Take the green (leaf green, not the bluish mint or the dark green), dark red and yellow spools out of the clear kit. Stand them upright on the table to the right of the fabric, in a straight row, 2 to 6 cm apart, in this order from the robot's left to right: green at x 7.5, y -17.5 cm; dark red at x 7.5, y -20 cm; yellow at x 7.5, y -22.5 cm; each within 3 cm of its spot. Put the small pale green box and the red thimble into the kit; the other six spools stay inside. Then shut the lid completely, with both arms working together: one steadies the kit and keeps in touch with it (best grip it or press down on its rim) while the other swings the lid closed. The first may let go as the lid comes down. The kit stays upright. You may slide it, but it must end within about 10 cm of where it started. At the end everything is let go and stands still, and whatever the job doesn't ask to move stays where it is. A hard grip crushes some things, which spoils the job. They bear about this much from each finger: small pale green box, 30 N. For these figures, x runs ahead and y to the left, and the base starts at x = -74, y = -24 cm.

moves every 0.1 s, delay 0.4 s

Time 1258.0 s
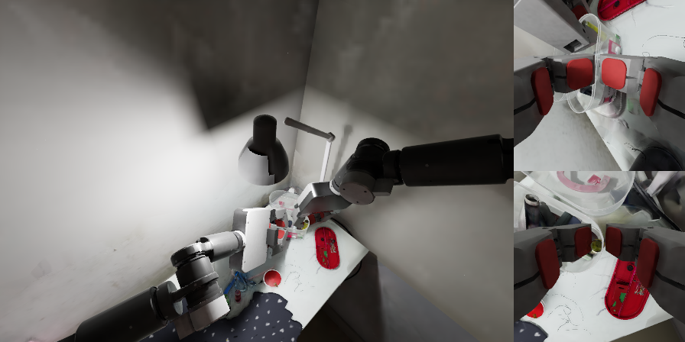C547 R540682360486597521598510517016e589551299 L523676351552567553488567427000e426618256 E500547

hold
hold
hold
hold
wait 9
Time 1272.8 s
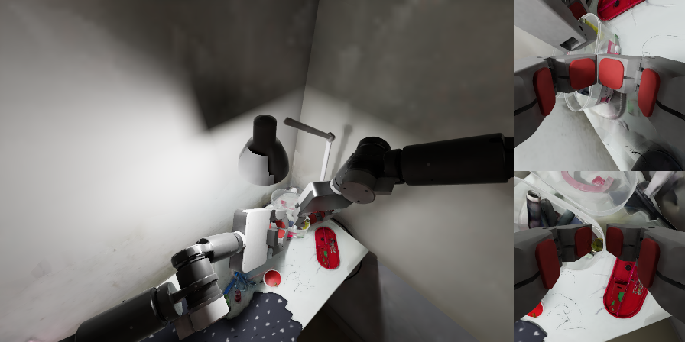C547 R541682360486597521598510517016e589551299 L523677351553566553489568427000e425619256 E500547

hold
hold
hold
hold
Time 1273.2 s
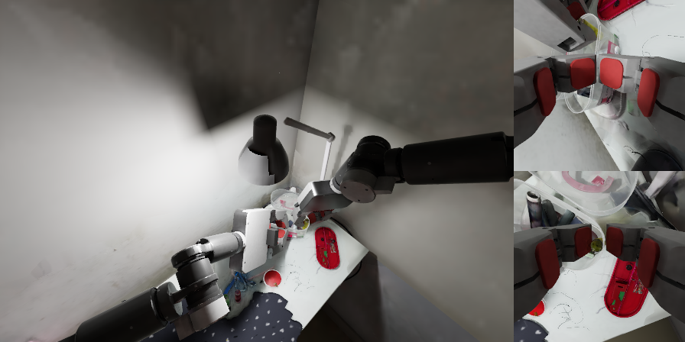C547 R541681360486597521598510517016e589550299 L523677351553566553489568427000e425619256 E500547

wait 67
R500499500
R500498500
R500498500
R500497500
R500497500
R500498500
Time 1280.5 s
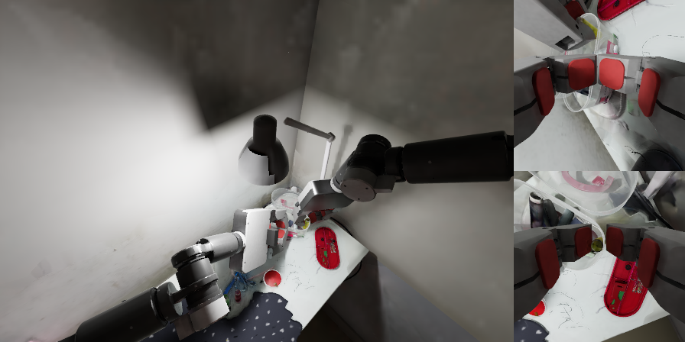C547 R541680360486597521598510517016e590550299 L523677351553566553489568427000e425619256 E500547

R500498500
R500498500
R500498500
R500498500
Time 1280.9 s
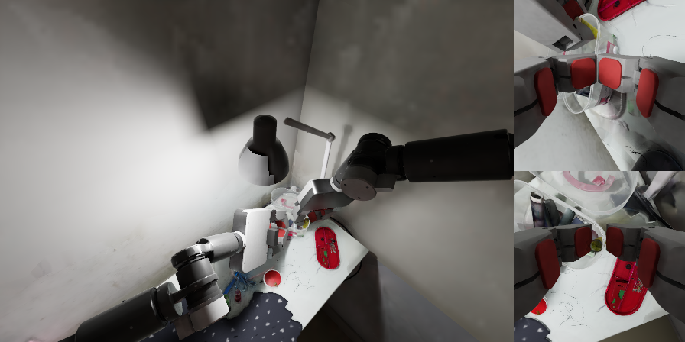C547 R541679360486597521598510517016e590549298 L523677351553566553489568427000e425619256 E500547

R500498500
R500498500
hold
hold
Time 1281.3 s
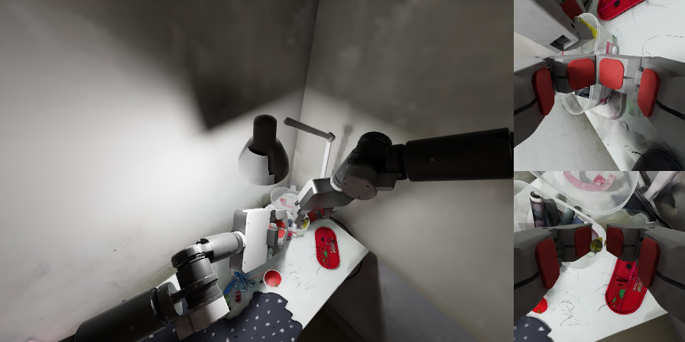C547 R540679360486597521598510517016e590549298 L523677351553566553489568427000e425619256 E500547

hold
hold
hold
hold
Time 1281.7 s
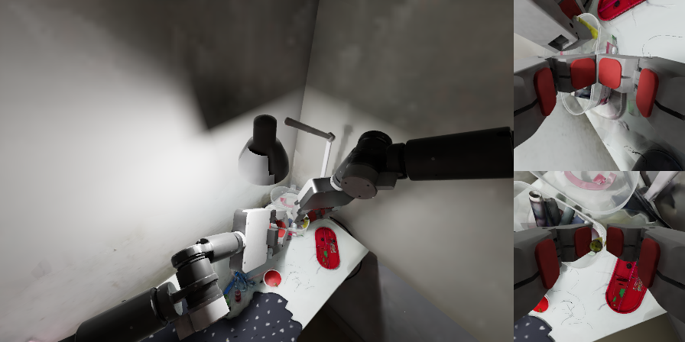C547 R540678360486597521598510518016e590548298 L523677351553566553489568427000e425619256 E500547

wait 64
R501500501 L501499501
hold
R501501501 L500500502
R501502501 L500501502
R502501502
R502501502 L501499502
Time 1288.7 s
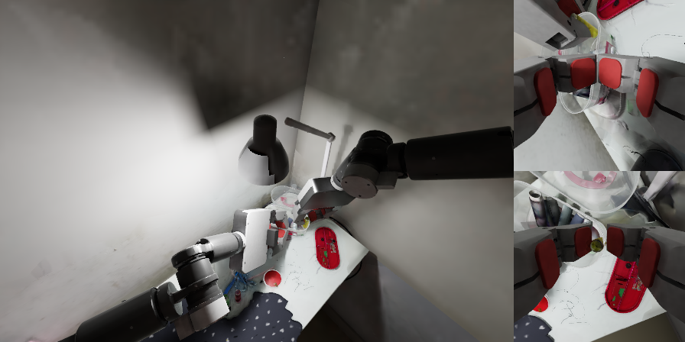C547 R540678360486597521598510517016e590548298 L523677351553566553489568427000e425619256 E500547

hold
hold
hold
hold
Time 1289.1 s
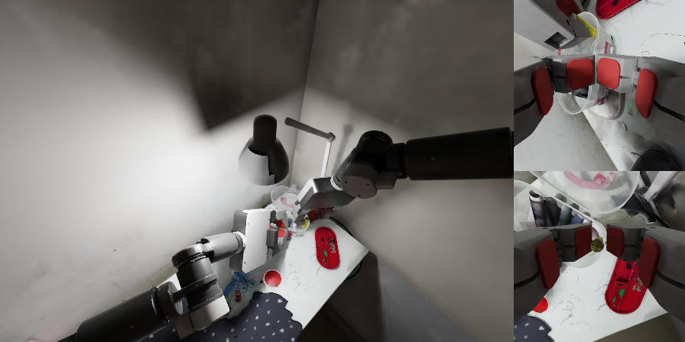C547 R540678360486597521598510518016e590549298 L523678351553567553489567427000e425618256 E500547

hold
L500499500
L500498501
hold
R499501501 L500498501
L500497501
L501497501
R500500501 L501498502
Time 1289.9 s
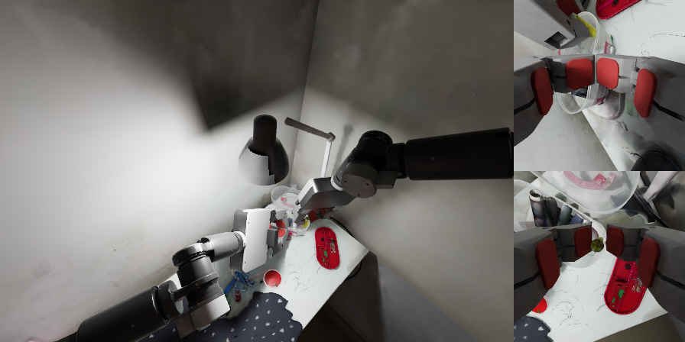C547 R541679360486597521598510518016e590549298 L523678351552567553489567427000e426618257 E500547

R500501501 L500498502
L500498501
L501498501
R500501502 L501498501
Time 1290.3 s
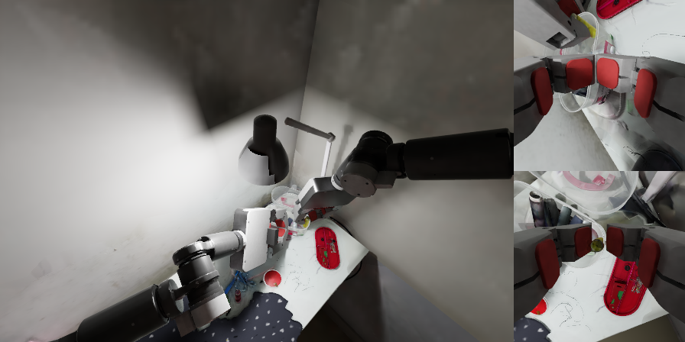C547 R541679361486597521598510517016e590550299 L523678351552567553489567426000e426618257 E500547

hold
Le496500504
Le496500504
hold
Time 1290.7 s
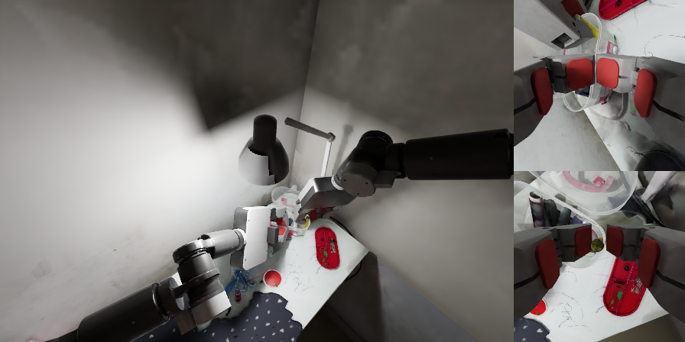C547 R541679361486597521598510517016e590550299 L524677352552567553489567426000e426618258 E500547

hold
hold
L500500501
L500500502
